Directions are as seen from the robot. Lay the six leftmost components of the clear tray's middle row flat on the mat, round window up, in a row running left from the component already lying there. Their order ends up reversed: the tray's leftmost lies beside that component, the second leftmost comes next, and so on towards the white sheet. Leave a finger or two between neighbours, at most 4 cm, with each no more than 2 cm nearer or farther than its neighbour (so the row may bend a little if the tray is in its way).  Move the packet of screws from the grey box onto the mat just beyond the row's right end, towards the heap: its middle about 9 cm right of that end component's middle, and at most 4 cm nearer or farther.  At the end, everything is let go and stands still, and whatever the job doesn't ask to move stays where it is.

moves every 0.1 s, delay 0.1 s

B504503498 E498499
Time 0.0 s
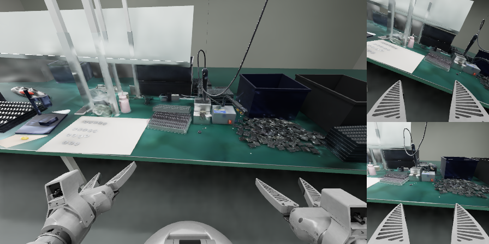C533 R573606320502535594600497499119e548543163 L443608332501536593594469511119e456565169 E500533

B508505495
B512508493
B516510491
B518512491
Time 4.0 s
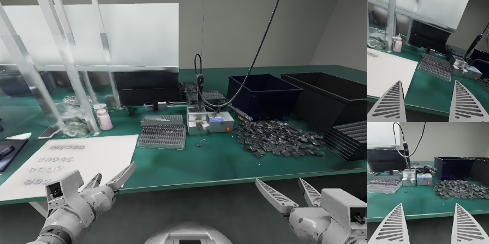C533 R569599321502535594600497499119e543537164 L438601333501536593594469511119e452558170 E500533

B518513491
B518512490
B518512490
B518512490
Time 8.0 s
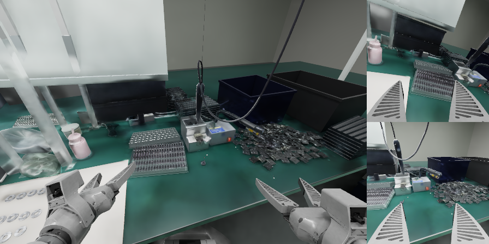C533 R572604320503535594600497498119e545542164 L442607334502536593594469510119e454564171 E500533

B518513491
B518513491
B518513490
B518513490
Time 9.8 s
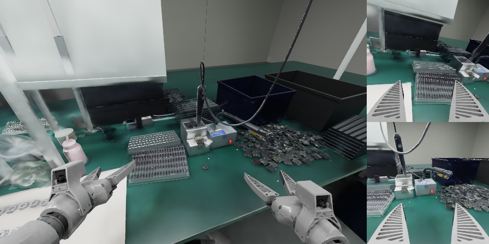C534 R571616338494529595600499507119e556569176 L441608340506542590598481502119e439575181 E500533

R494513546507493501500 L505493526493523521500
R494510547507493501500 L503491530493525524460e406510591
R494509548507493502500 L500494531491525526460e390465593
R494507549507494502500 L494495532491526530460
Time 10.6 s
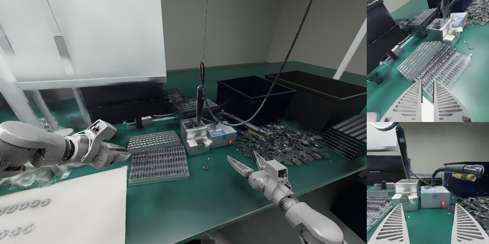C534 R565628374475514596597500525119e566600210 L443610358522573565574530440020e382557238 E500533

R491502549505496501500 L478498542485540547500e509414619
R490501549504497501500 L463489552488546549500e514434605
R489500549502498500500 L454486558489553551500e517443596
R488498547 L446490557490562551500e517447581
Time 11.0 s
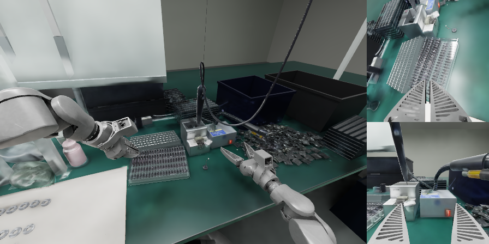C534 R561630393470509595595500530119e568605230 L452615365524583550542537417008e380539263 E500533

R489499544 L438496552491571552500e518452573
R492499535 L430505544492575551500e521456567
R493498526 L425512536492576549500e526456566
R495499513 L428520526492574545500e532459567
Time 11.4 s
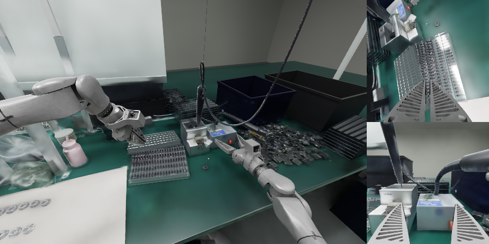C534 R557630409469509595595500531119e566607244 L454615379527589536489540409008e384532280 E500533

R498499505 L433523520492573541500e540462569
L440522516492570537500e546466568
R499502500 L448520512492568532500e553469567
R499502500 L458516508493562527500e556472562
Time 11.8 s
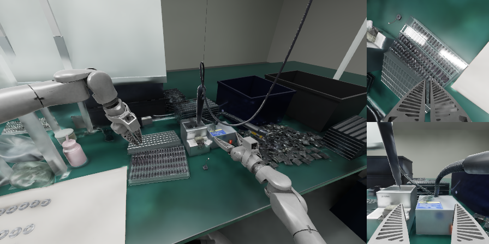C534 R557630411470509595595500531119e566607247 L446622385517597519433526430008e392526295 E500533

L466512505493557523500e559476556
L476507503494545518500e552479544
L487503502495532512500e543483532
L499496503498515504500
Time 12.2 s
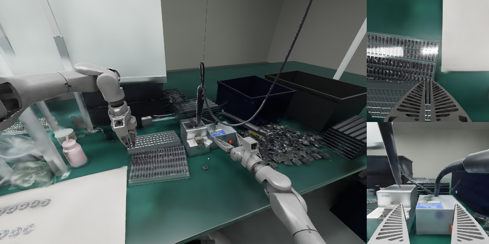C534 R557630411470509595595500531119e566607247 L436628386502600506403503477008e406520310 E500533

L503496503500504501500
hold
hold
L498501499
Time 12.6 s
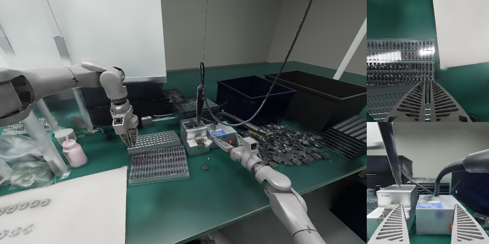C534 R557630411470509595595500531119e566607247 L437627387500600505401501484008e411518314 E500533

L497501499
L498500499
hold
hold
hold
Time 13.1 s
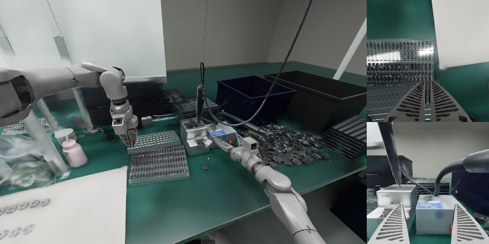C534 R557630411470509595595500531119e566607248 L436627386499600505401500485008e411518314 E500533

R495501511501500501460
R491502521502500501460
R488499534504500501476
R486499542505500501500 Le505488502
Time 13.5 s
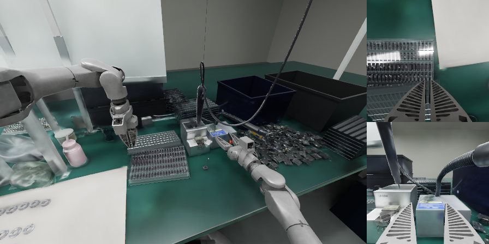C534 R554632416469508595595500531075e564606254 L436627386499600505401500485008e411518314 E500533

R485497546504500501500 Le506485502
R485496546504500501500 L505492507
R486496544503500501500 L503499502
R487497542 L499503498
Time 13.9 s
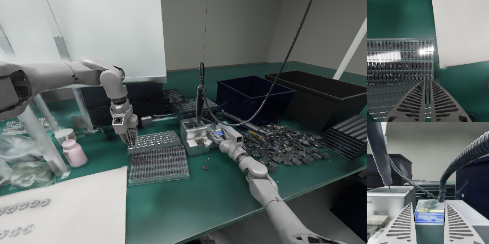C534 R549635431469504595595500531074e560602271 L436627387499600506401500485008e412515314 E500533

R491497532 L498502498e506488502
R494498522 Le507486502
R498498512501501500500 L503493506
R500497506500502500500
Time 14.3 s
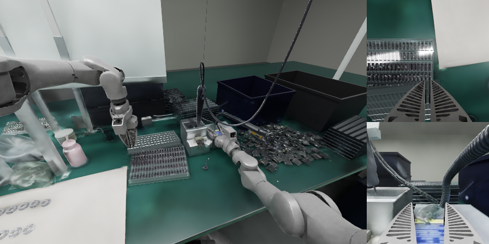C534 R545636443470502595595500530074e557590292 L436627387499600505401500485008e414513314 E500533

R504498502500503500500 L498502498
R505500501500504500500e498500499 L498502498
R507500502501504501500e498498502
R503501501500503502500e500500501 Le505492501
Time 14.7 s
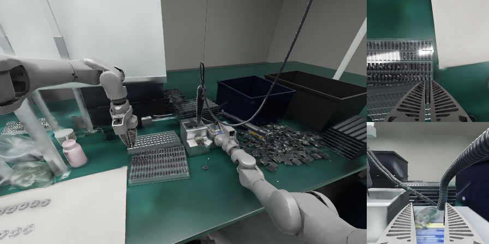C534 R545635445473502596596500527074e556590293 L436627386499600505401500485008e414512314 E500533

R512501502 Le506492502
R503502500 L502496504
R500504499500500500473
R501504500500500500473 L498503498
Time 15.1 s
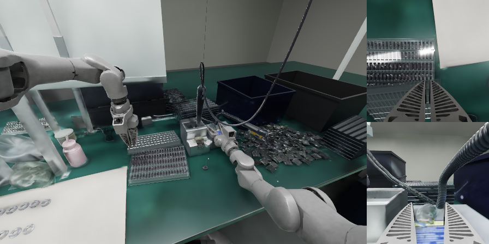C534 R547636445476502597597500524066e555589294 L437627387500600505401501485008e415510315 E500533

R500504500500500500489 L497502499
R502504501
R502504501
R503504500
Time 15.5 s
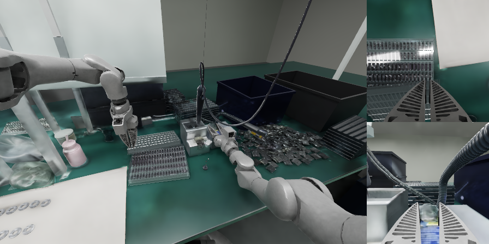C534 R546636445475501597597500525046e555585298 L436627387499600505401500485008e415510315 E500533

R503504500
R503504500e501504497
R503504500e501504496
R503504500e501504496
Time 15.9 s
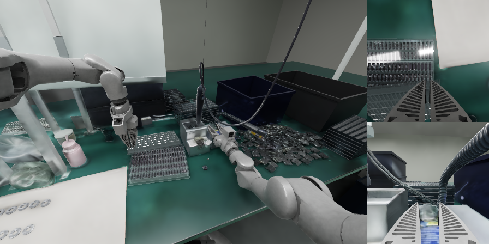C534 R546636445475501597597500525046e555585298 L436627387499600505401500485008e416510315 E500533

R503504500e501504496
R503504500e501504496
R503504500e501504496
R503504500e501504496
R503504500e501504496
R503502500499501500495
R503500500499501500495
R503501500499501500495
R503502499499501500495
R504504498499501500495e501507493
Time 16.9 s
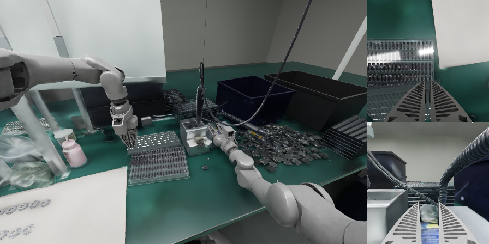C534 R546635446475501597597499525043e555588295 L436627387499600505401500485008e416510315 E500533

R503504498499500500495
R503500499500500501508
R503498499
R503491500e502514482
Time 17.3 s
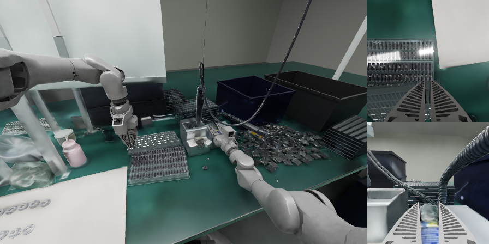C534 R546635445475502597597499525043e555590293 L436627387499600505401500485008e416510315 E500533

R503488500e502516478
R503494499
R503500498
R504501499
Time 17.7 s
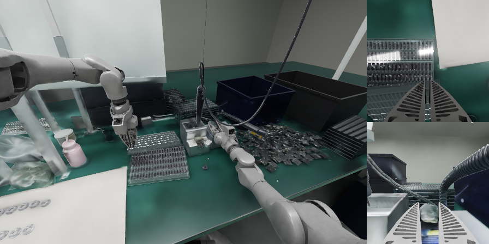C534 R546632445475502597597500525043e556593288 L436627387499600505401500485008e416510315 E500533

R504501500
R504501500
R504501500
hold
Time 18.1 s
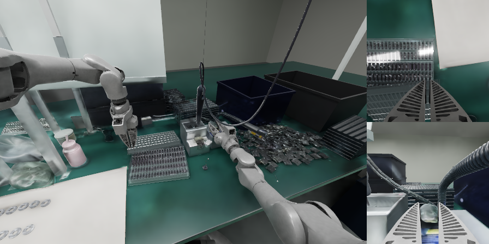C534 R547632445475502597597500525043e556594287 L436627387499600505401500485008e416510315 E500533

hold
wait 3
R502500490
R505500479
R508505464498501500500
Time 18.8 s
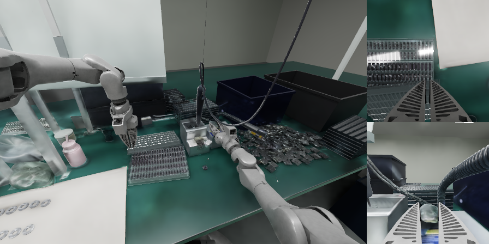C534 R547630443475501597597499525043e556596282 L436627387499600505401500485008e416510315 E500533

R510507455496502500500
R511511444494504500500
R510514438493505499500
R505524436492505499500
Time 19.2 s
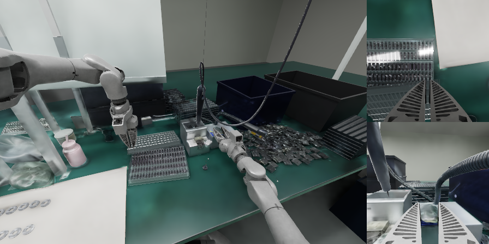C534 R551631425479506598598500521043e557605260 L436627387499600505401500485008e416510315 E500533

R501530438491505499500
R496540448491505499500
R492546457491505500500 Le503495501
R493544470492505500500 Le503495501
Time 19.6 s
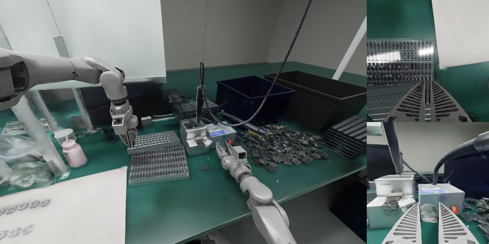C534 R552643403486517598599499514043e554606237 L436628386499600505401500485008e416510315 E500533

R495538479493504499500 L502497503
R496529488495503500500
R497521492497502500500 L498502499
R497510496 L499502499
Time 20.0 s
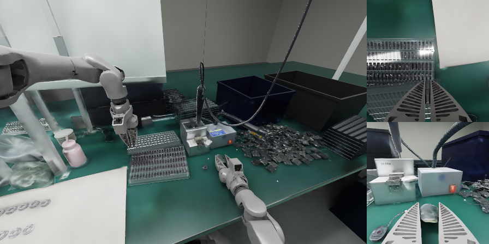C534 R551656395492525597600499508043e551605232 L436627387500600505401500485008e416509315 E500533

R497504499
R497501500
R497500500
R497500500
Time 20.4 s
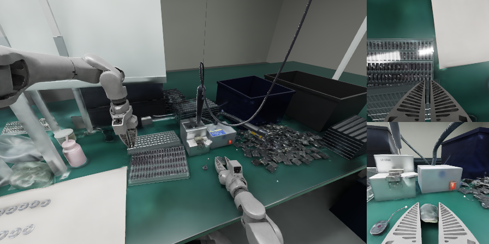C534 R551658395492526596600499508043e551605232 L436627387499600505401500485008e416509315 E500533

R497500500
hold
hold
Le509489502
Le520479504
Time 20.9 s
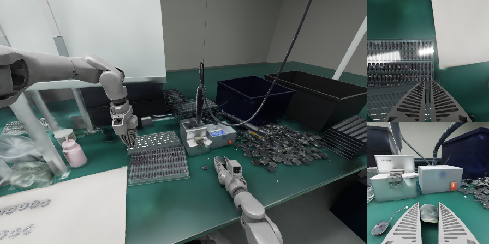C534 R551657395492525596600499508043e550605232 L436628386499600504401500485008e417508315 E500533

L502493506e527474505
L502493507e531476505
L505490510
L506487513503500498500
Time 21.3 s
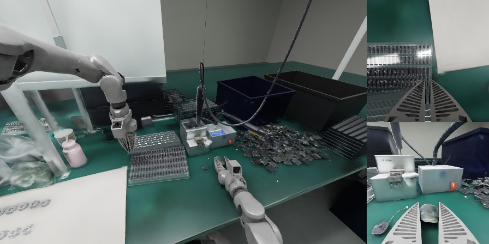C534 R551657395492525596600499508043e550605232 L435630384498600503401499485008e425502317 E500533

L503492508
L501496503
L501498501
hold
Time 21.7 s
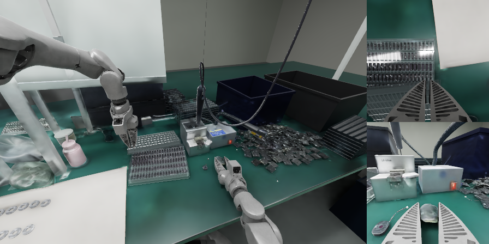C534 R551657395492525596600499508043e550605232 L436627387500600505401501485008e427500317 E500533

hold
hold
hold
hold
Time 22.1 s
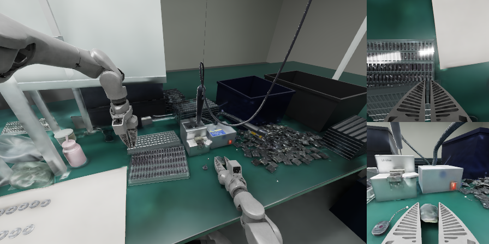C534 R551657395492525596600499508043e550605232 L436627386500600505401501485008e427500317 E500533

R500501501500500500526
R500501501500500500526
R500499501500500500514
R500496501
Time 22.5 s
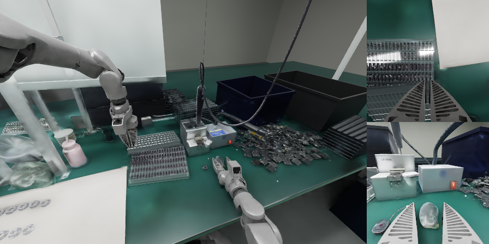C534 R551658394492526596600499508066e550605231 L436627386500600505401501485008e427500317 E500533

R502486495499500500500 L498508496
R504479488498499500500 L497517492
R511475474493495499500 L494528487
R521474464488493498500 L494535486
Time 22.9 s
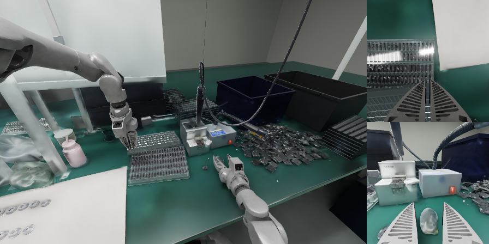C534 R551650392491527596600499510066e552604227 L436631385500600506401501484008e426501317 E500533

R525478460486491498500 L496534488
R523484460485490498500 L497531492500501501500
R519490469488492497500 L498521495
R513493478492494498500 L499513496
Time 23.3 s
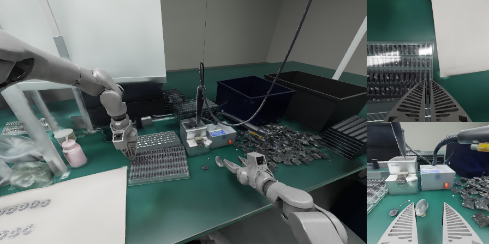C534 R561642377481545587598499522066e563603220 L435643382500600506401501485008e424505317 E500533

R506497488496497499500 L499506498
R502500496 L499504498
L498502499
L498502499
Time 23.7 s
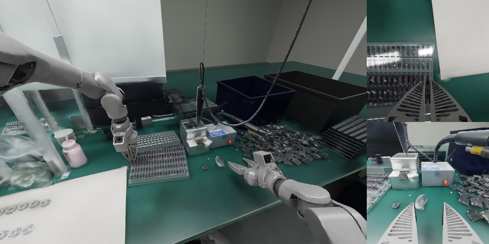C534 R564640373479549584597499525066e568603219 L435645382500600506401501485008e424506318 E500533

L499502498
L499502498
L499501499
hold
hold
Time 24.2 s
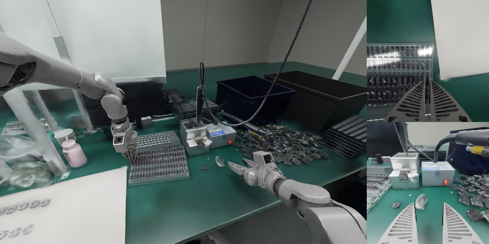C534 R563640373478549584597499525066e568603219 L435645381500600506401501485008e424506318 E500533

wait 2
L500502500
L500504499
L500504500
L499505500
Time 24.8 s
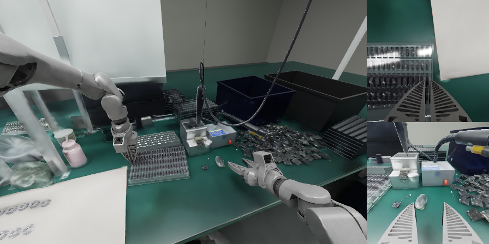C534 R563641373478549584597499525066e568603219 L435646381500600506401501485008e424506318 E500533

L499505500
L499505501
L498504501
L498503500
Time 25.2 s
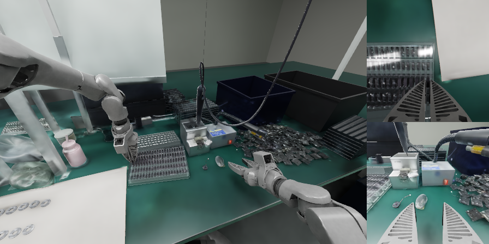C534 R563641373478549584597499525066e568603219 L435647381500600506401501485008e424507318 E500533

L498502500
L498502500
L498502500
L498502500
L498502500
L498502500
L498502500
L498502500
L498502500
L498502500
L498502500
L498502500499499501492
L498501500499499501492
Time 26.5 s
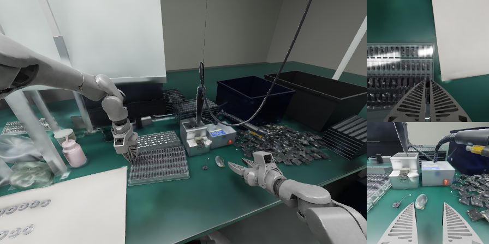C534 R563641373478549584597499525066e568603219 L435647381500600506401501485007e424507318 E500533

L499501500500500501494
L499501499500500500494
L499501499500500500494
hold
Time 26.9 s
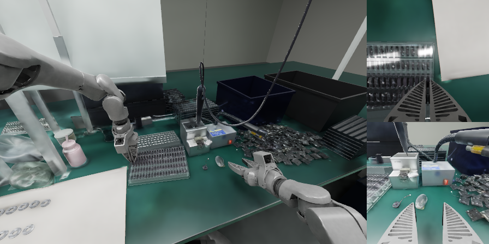C534 R563641373478549584597499525066e568603219 L435647381500600505401501485006e424507318 E500533

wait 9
L499499499500500500505
L499497499
L499492500
L499487501
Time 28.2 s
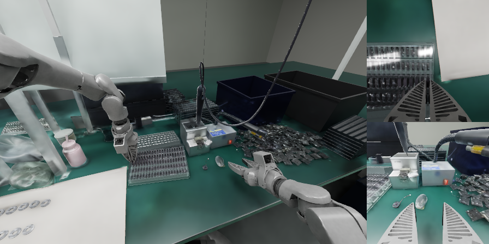C534 R563641373478549584597499525066e568603219 L435647381500600505401501485006e424507318 E500533

L500490500
L501496499
L501499498
L501500498
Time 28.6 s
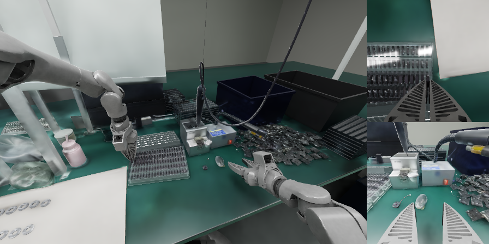C534 R563641373478549584597499525066e568603219 L434644382499600506401500485006e423505317 E500533

L502500499
hold
hold
hold
